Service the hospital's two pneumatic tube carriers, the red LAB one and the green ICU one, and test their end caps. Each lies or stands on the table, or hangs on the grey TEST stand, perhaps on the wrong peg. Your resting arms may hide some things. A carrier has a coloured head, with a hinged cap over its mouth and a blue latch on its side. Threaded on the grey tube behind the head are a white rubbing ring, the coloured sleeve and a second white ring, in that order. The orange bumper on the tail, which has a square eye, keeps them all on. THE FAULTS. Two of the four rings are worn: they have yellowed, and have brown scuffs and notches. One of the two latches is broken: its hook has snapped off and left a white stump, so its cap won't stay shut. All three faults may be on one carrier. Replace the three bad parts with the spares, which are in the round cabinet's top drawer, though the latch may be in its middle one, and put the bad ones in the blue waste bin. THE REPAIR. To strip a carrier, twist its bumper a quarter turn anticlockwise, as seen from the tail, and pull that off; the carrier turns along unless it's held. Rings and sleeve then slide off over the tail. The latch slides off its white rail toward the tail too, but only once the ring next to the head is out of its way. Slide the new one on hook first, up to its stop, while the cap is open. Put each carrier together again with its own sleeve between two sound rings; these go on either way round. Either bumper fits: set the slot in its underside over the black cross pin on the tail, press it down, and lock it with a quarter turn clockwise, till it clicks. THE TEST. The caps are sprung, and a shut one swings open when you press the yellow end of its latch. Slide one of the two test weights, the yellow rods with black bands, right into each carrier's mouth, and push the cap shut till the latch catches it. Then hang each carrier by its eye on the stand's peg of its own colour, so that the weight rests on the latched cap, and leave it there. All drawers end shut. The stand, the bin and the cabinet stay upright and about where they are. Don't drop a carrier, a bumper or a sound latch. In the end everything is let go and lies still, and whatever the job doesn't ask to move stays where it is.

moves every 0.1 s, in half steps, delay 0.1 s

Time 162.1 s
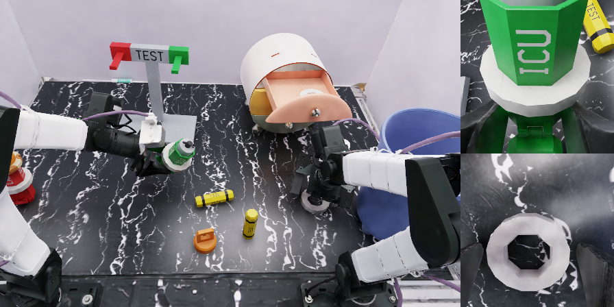C547 R566676380516584552596498472086 L472657389591540513500530405046

hold
R501502498498500501460
R501502498499500502460
R501502498499500502460
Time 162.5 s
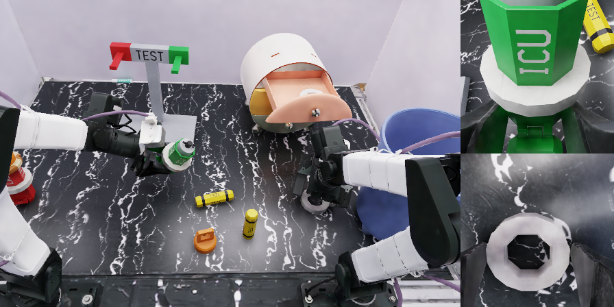C547 R566676380516584551596498472071 L472657389591540513500530405046

R499500498499500502460
R498500499499500502460
R498500499499498502460
hold
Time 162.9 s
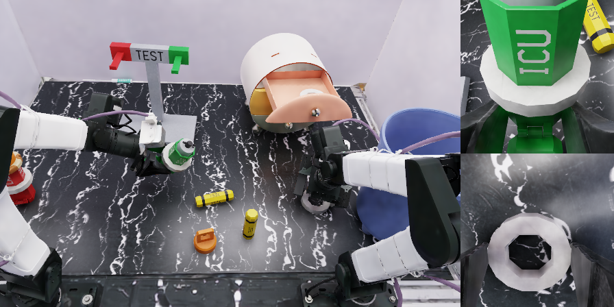C547 R565676380516584551596499472071 L472657389591540513500530405046

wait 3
R498464499
R500428500
R486392505512488503490
R473364515525478507490
R444366516533456509490
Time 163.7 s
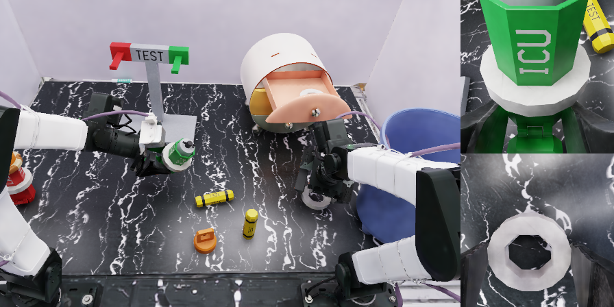C547 R564666380511582556597503476071 L472657389591540513500530405046

R420378513533436507490
R395390513530420504490
R382394513529410500490
R375394511530406498490
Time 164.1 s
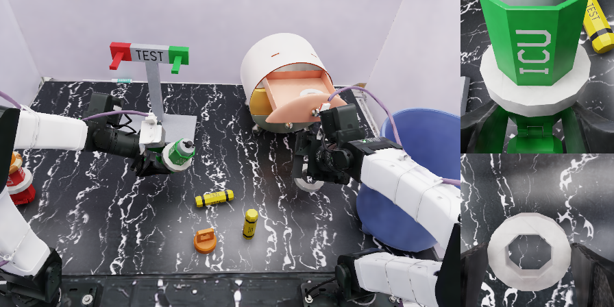C547 R552652381488573567599508509072 L472657389591540513500530405046

R371394508530404496490
R369398501530404496490
R366406498530404496490
R365416494530406496490
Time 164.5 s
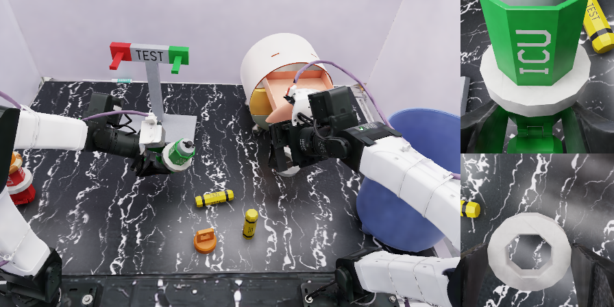C547 R533639382458565563585503553072 L472657389591540513500530405046

R362420489532404496490
R358422488535406499490
R356420487539404502490
R354426487542406505490
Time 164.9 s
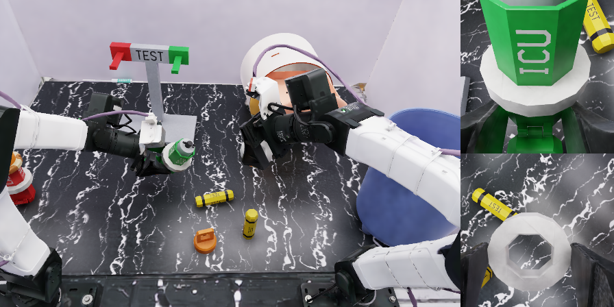C547 R514633379435562545553495585072 L472657389591540513500530405046

R353426491547406511490
R363434493546416515490
R374438497545424518490
R399454504538442519490
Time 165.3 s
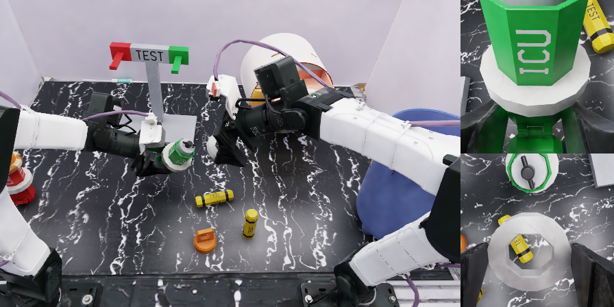C547 R496630378420556523516482597072 L472657389591540513500530405046

R417464508530458519490
R435476511522474517490
R444484514519484514490
R456478511515488512490
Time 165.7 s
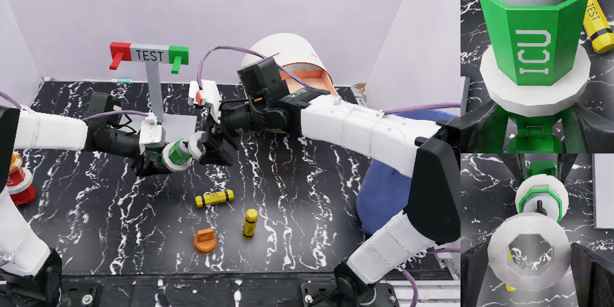C547 R488632379416552515502475597072 L472657389591540513500530405046

R467474507513492512490
R476474504510492509490
R479476500508494508490
R482478499506494508490
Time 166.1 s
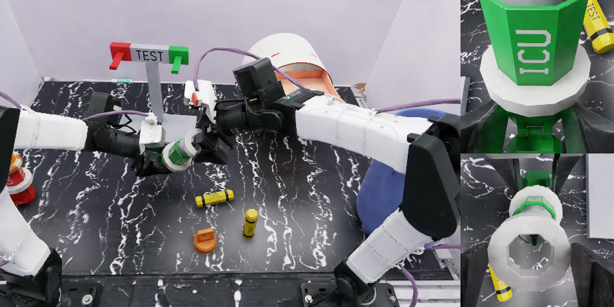C547 R487631380415550515501472596072 L472657389591540513500530405046

R482478499506494508490
R484480500505494505490
R488484499503496505490
R491488502
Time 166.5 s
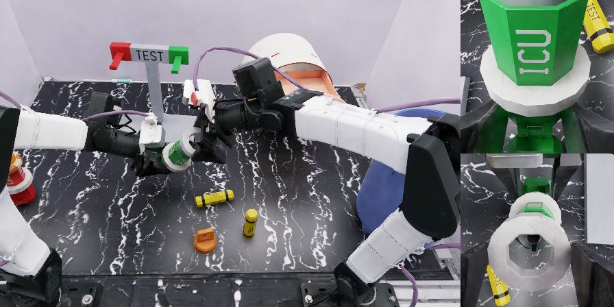C547 R485630379413548514500471596072 L472657389591540513500530405046

R495486503
R495488503
R497492503
hold
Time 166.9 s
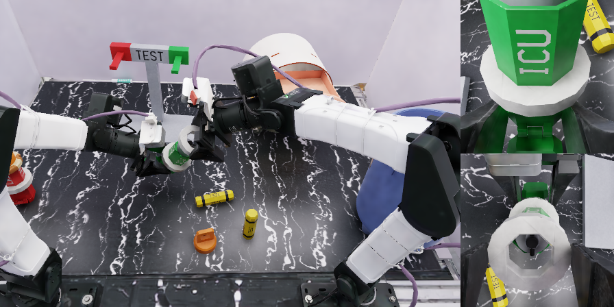C547 R484628380413546514499470595072 L472657389591540513500530405046

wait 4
R498508501501502498490
R493512502
R493512502501502496490
R492516506
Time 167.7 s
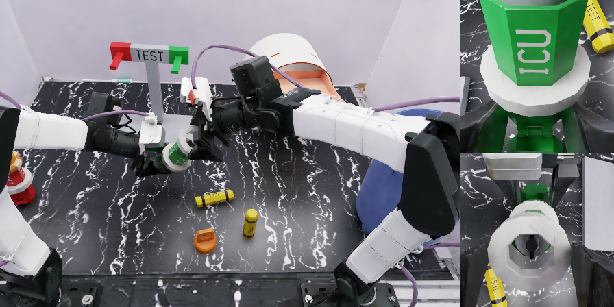C547 R483629379413547513498470595072 L472657389591540513500530405046

R495516509
R495514511
R495514511
R495516511
